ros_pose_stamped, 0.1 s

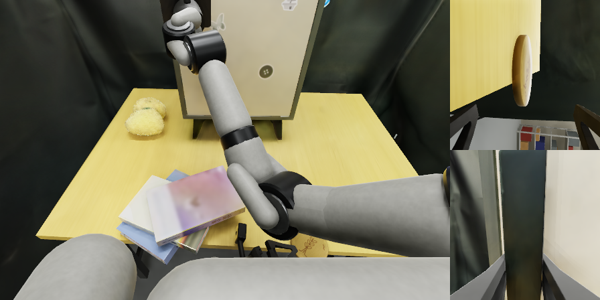R 677 162 497, 95 26 18, 26 -97 0, 30. L 264 -92 19, 34 -93 -16, 0 -17 99, 90. Base. Camera 63 60 614, 70 0 -72, 0 -100 0
right_pose: {position: {x: 0.6775, y: 0.1622, z: 0.4972}, orientation: {x: -0.636, y: -0.085, z: -0.760, w: 0.101}}
right_gripper: {position: 0.0296}
left_pose: {position: {x: 0.2638, y: -0.0918, z: 0.0194}, orientation: {x: 0.754, y: 0.111, z: 0.130, w: 0.634}}
left_gripper: {position: 0.0900}
base: {forward: 0.0000, left: 0.0000, turn_left: 0.000}

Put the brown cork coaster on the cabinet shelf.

right_pose: {position: {x: 0.6775, y: 0.1623, z: 0.4972}, orientation: {x: -0.636, y: -0.086, z: -0.760, w: 0.100}}
right_gripper: {position: 0.0241}
left_pose: {position: {x: 0.2656, y: -0.0911, z: 0.0202}, orientation: {x: 0.754, y: 0.111, z: 0.131, w: 0.634}}
base: {forward: -0.0001, left: -0.0001, turn_left: 0.000}
